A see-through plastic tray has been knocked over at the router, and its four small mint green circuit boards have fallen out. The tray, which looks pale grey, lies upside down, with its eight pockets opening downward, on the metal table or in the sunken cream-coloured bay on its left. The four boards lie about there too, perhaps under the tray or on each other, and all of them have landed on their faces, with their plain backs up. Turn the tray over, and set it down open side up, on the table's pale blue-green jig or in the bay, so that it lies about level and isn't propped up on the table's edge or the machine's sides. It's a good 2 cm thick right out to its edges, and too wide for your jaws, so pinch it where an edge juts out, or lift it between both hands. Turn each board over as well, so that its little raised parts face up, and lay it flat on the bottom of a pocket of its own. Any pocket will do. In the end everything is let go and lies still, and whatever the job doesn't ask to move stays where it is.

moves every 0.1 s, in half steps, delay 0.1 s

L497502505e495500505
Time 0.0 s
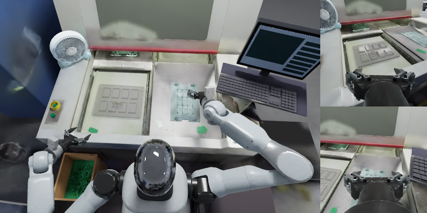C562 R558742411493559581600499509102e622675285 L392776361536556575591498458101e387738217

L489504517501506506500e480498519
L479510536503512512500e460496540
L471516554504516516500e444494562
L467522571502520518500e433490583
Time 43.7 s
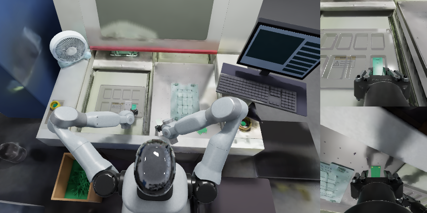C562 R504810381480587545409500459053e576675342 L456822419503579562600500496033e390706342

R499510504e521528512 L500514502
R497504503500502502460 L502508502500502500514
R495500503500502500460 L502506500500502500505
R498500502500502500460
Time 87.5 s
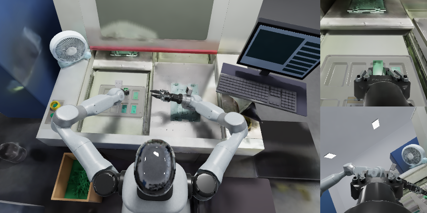C562 R488755410405468503486551585055e602731345 L439814454504578562600499496033e391710344

L500504498
L500504498
L500504498
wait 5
L500520498
L499538496
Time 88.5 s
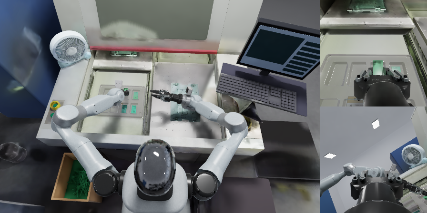C562 R488755410405468503486551585055e602731345 L439815454503578562600499496033e391710344

L499542496
L500530500
L501518504
L502514502
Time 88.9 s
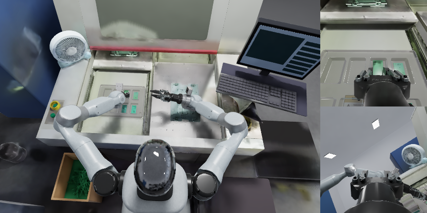C562 R488755410405468503486551585055e602731345 L439823453503579562600499496033e392713346

L500506502500500502514
L502504500500502502505
hold
hold
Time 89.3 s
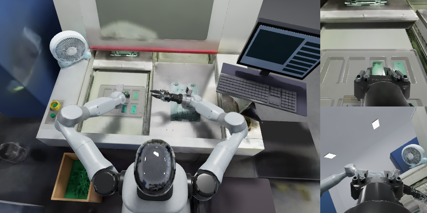C562 R488755410405468503486551585055e602731345 L439824454503578562600500496039e393714346

L500488500
L500474500
L501440494
L501416487
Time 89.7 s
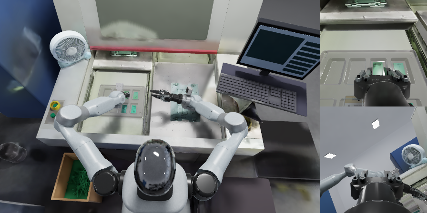C562 R488755410405468503486551585055e602731345 L438819453502579562600500496038e390711344

L475414487
L443430484
L420440483
L425440484
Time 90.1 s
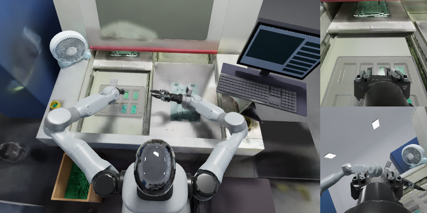C562 R488755410405468503486551585055e602731345 L428804450503579562600500496038e383705335

L427436488
L427438486
L457462491
L487488497
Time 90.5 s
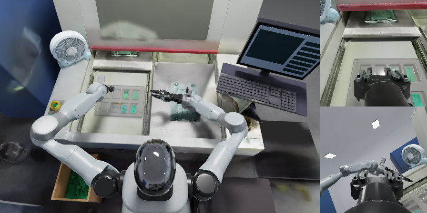C562 R488755410405468503486551585055e602731345 L415793448503578562600500496038e377703326

L503500497
hold
hold
hold
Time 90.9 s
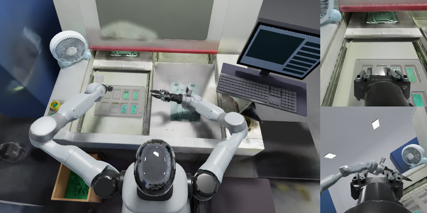C562 R488755410405468503486551585055e602731345 L414793448503578562600500496038e376703324

hold
hold
hold
hold
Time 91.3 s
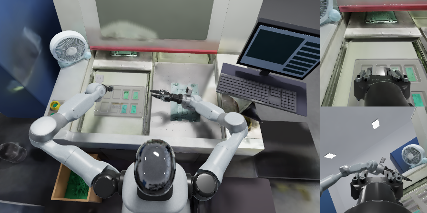C562 R488755410405468503486551585055e602731345 L415793448503579562600500496038e376703324

hold
hold
hold
hold
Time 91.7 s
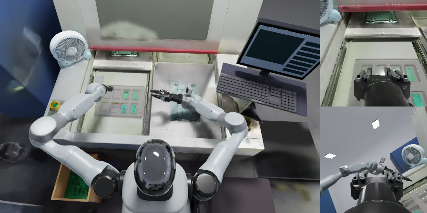C562 R488755410405468503486551585055e602731345 L415793448503579562600500496038e376703324

done
